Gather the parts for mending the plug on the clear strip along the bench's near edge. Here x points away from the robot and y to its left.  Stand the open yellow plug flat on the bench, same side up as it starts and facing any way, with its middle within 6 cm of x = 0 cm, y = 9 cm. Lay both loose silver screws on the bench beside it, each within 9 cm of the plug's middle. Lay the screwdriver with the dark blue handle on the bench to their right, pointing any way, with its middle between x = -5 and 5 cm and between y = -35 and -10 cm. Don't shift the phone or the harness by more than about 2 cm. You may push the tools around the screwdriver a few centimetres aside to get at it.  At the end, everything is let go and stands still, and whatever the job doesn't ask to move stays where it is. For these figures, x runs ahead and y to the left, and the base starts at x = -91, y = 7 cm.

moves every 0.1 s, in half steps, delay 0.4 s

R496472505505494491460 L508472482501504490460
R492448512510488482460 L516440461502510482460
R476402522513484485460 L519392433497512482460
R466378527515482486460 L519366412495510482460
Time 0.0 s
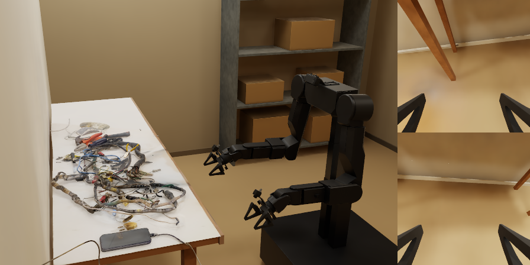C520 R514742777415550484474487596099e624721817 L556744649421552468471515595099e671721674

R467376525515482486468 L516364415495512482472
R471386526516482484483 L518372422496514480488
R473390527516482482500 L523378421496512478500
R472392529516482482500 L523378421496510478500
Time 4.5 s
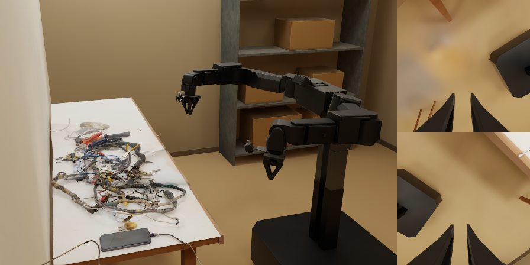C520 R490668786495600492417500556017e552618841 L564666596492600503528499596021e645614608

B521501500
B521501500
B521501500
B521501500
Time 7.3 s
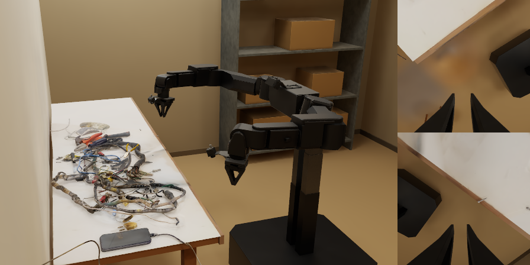C520 R457668776495600492417500556017e519618831 L531666586492600503528499596021e612614598

B521501500
B520501500
B520501500
B520501500
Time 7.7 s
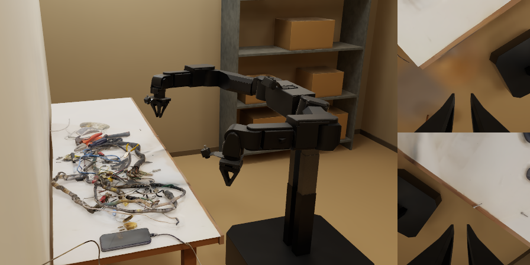C520 R451668774495600492417500556017e514618829 L526666584492600503528499596021e607614596

B520501500
B520501500
B521501500
B521501500
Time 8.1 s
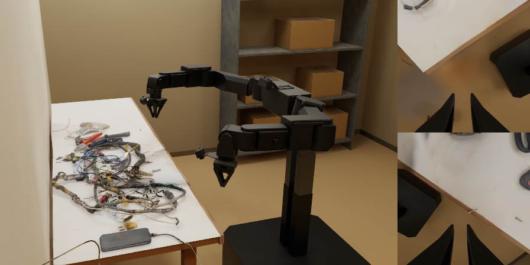C520 R447668773495600492417500556017e509618828 L522666583492600503528499596021e602614595

B521501500
B521501500
B520501500
B520501500
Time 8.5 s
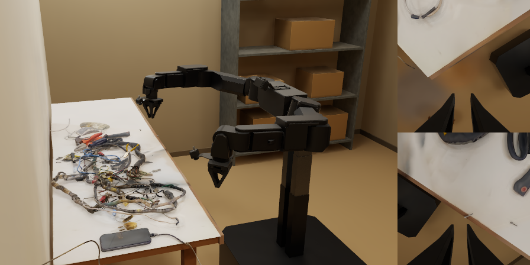C520 R442668771495600492417500556017e504618826 L517666581492600503528499596021e597614593

B520501500
B520501500
B520501500
B521502500
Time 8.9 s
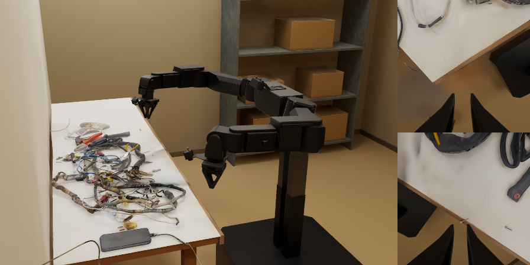C520 R438668770495600492417500556017e500618825 L513666580492600503528499596021e593614592

B521502500
B521502500
B521501500
B520501500
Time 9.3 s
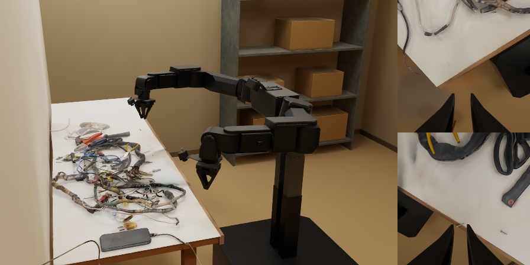C520 R433668768495600492417500556017e495618823 L507666578492600503528499596021e588614590

B520501500
B520501500
B520501500
B521501500
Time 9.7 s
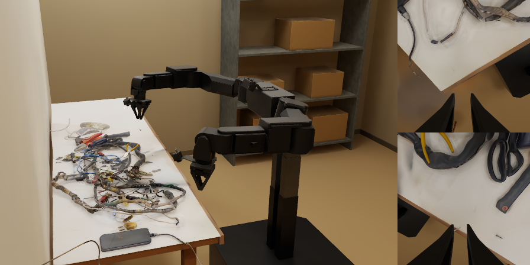C520 R429668767495600492417500556017e491618822 L503666577492600503528499596021e584614589

B521501500
B521501500
B521501500
B520501500
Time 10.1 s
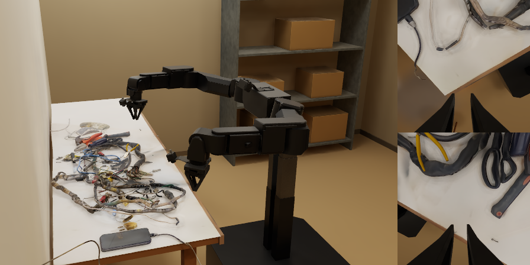C520 R424668765495600492417500556017e486618821 L499666575492600503528499596021e579614587

B520501500
B520501500
B520501500
B520501500
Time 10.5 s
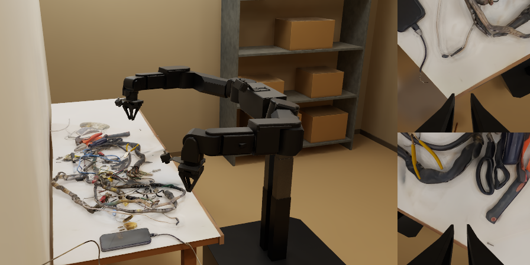C520 R419668763495600492417500556017e481618819 L493666574492600503528499596021e574614585

B521501500
B521501500
B521502500
B521502500
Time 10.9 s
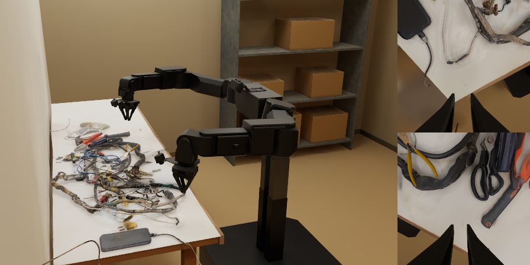C520 R414668762495600492417500556017e476618817 L489666572492600503528499596021e569614584

B520502500
B520501500
B520501500
B520501500
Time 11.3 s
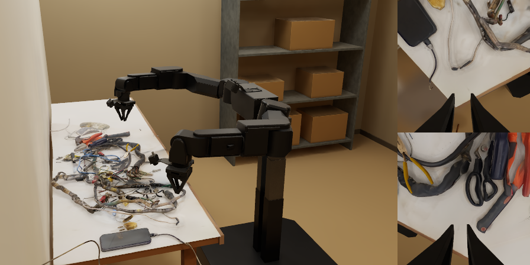C520 R409668760495600492417500556017e471618816 L484666571492600503528499596021e564614582

B521501500
B521501500
B521501500
B521501500
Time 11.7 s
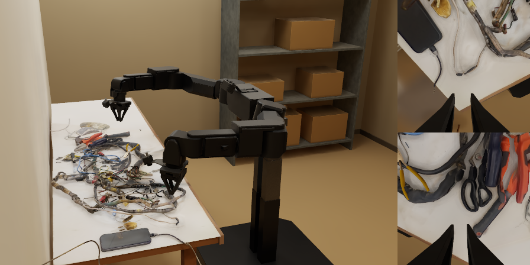C520 R405668759495600492417500556017e467618814 L480666569492600503528499596021e560614581

B520501500
B520501500
B520501500
B520501500
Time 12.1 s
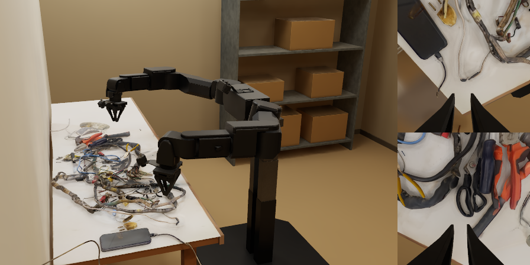C520 R400668757495600492417500556017e462618813 L474666568492600503528499596021e555614579

B521501500
B521501500
B521501500
B521501500
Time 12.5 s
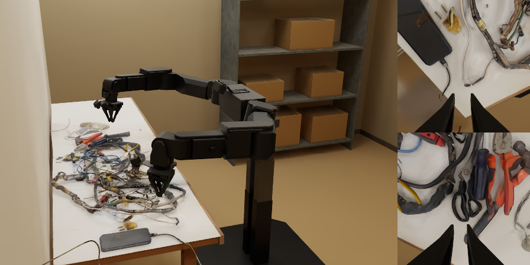C520 R395668756495600492417500556017e457618811 L470666566492600503528499596021e550614578

B520501500
B520502500
B520502500
B515502500
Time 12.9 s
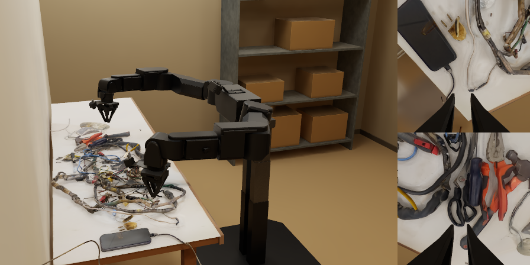C520 R391668755495600492417500556017e453618810 L466666565492600503528499596021e546614577

B511501500
B506501500
hold
hold
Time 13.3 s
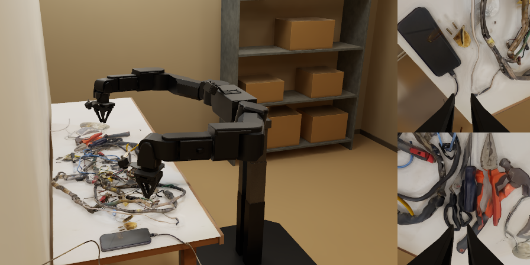C520 R386668753495600492417500556017e449618809 L461666563492600503528499596021e542614575

hold
hold
R487514488 L492512504500498500500
R474530475503500497500 L483522507499496497500
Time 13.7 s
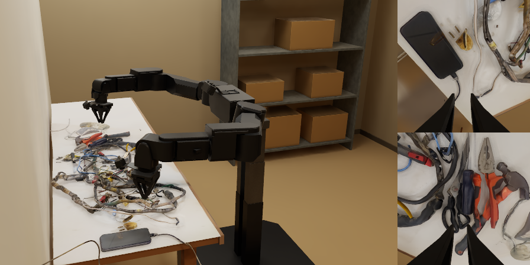C520 R385668753494600492417500556017e446619806 L460666563492600503528499596021e539615575

R463548463506500494500 L475536513498498493500
R461558457506500494500e459492422 L466542517498498493500e450484512
R461554465506502495500e466486422 L466544515498496493500e447480515
R464538480509502497500 L474534509498496493500
R470510482 L477516507
R476514482503502499500 L481516507501496498500
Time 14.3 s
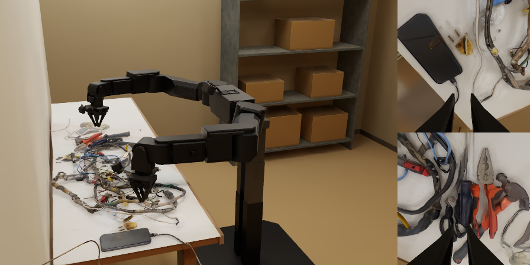C520 R379678745498600494417502555017e442619798 L455674565495600502525499597021e534614576

R481520486e487488454 L486524506e472492510
R484526483e486488450 L484522510499498496500e469490511
R487518494507500498500 L487512507
R483494493 L484498503
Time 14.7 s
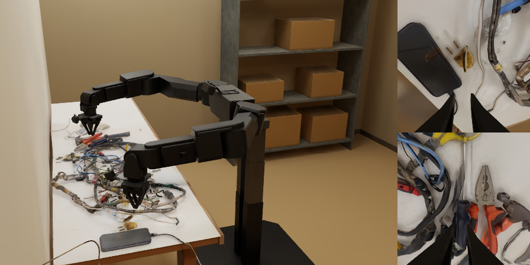C520 R374680742498600497417500556017e437618788 L451677566497600501523500597021e528613578

R486496491 L489502503
R491502489e495486469 L489506503500498500500
R492508485500500500500e494488465 L488510505
R487504494508500502500 L487510507
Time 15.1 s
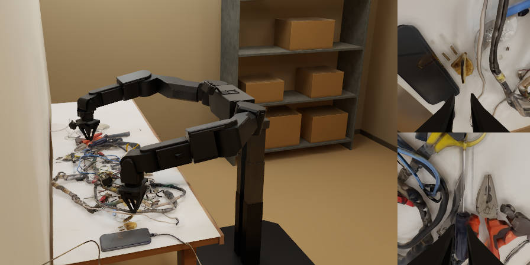C520 R372685740500600498417501556017e435618781 L449681567500600500523500597021e524613579

R487496490 L490508505500498500500
R491498495 L493504502
L495502503
hold
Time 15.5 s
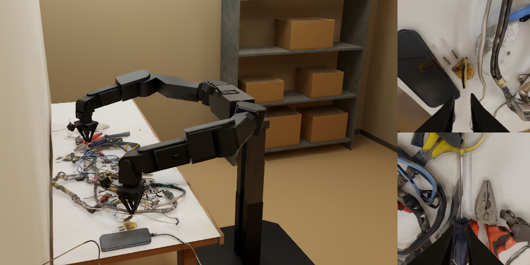C520 R370687738501600499417501556017e435617777 L448683568500600500522500597021e522613579

hold
R501500496
R501500496
hold
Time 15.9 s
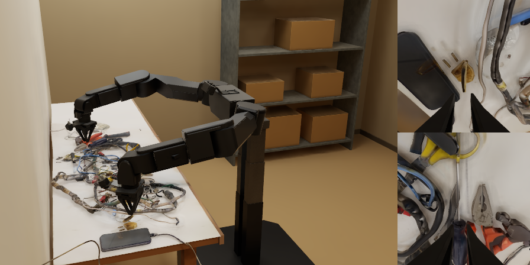C520 R369687738500600499418501557017e434617775 L447683568500600500521500598021e521613580

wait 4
R501504496 L500506500
R501510496 L502512501501500498500
R500512494501500498500 L502516501
R502516494 L502516501
R501522496 L501514498
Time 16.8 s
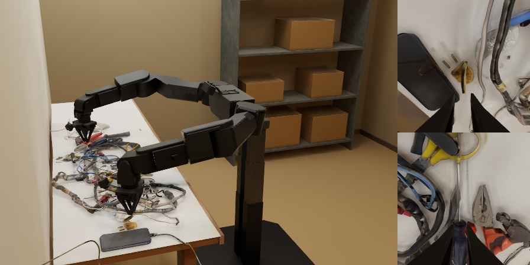C520 R369687738500600499417501556017e434617775 L447684568499600500521500598021e521613580

R501522503503502499500 L503514499501500498500
R501520504 L503514497
R499520502 L501514498
R499520502 L500514500
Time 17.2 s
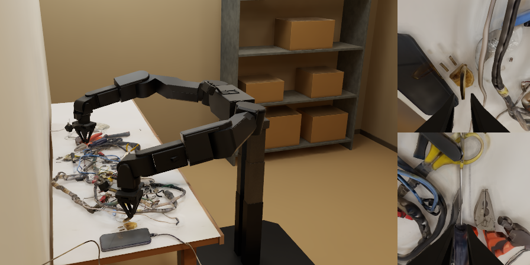C520 R369688736500600499417501556017e434618773 L447687568500600501521499598021e520615580

R501522504 L500516500
R500520506 L502516501
R500520506 L503516499
R500522506 L501508496
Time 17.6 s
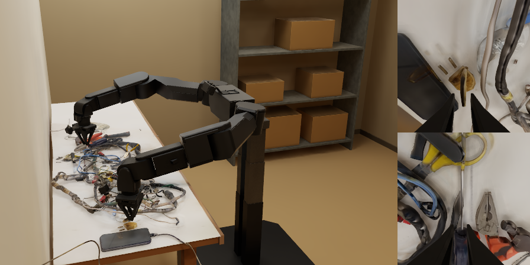C520 R369690735500600499417501556017e433619773 L447690568501600501521499598021e519616580

R500524506 L502502494
R501520504 L501498496
R501520504 L501498496
R501522504
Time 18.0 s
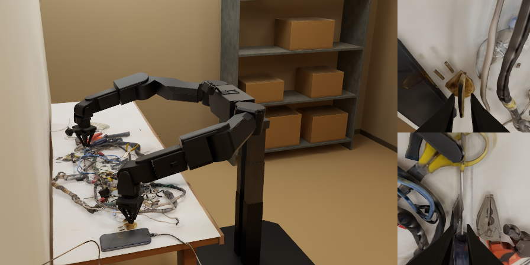C520 R369693735500600499417501556017e433620772 L447693569501600502521498598021e519617580

R501520504
R500522506
R500522506
R502524507
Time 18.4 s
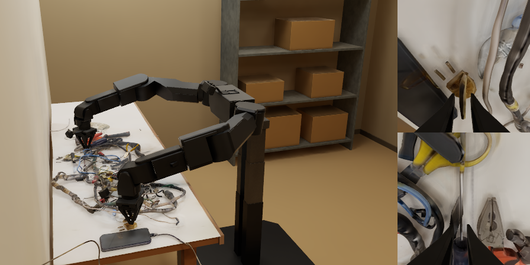C520 R369695735500600499417501556017e433621772 L447693568501600501521499598021e519617580

R505530506
R500500500500500500500
R500500500
hold
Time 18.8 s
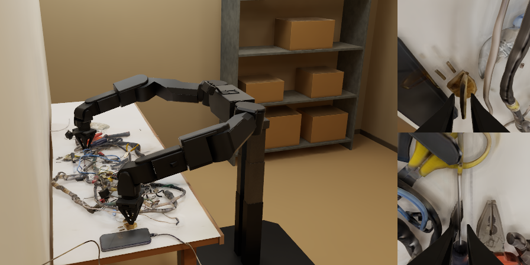C520 R369696735499600499418500557017e433622772 L447693568501600501521499598021e519617580

hold
R500502500500500500483 L500500500500500500479
R500502500500500500483 L500500500500500500479
R500502500500500500494 L500500500500500500492
L500500500500500500495
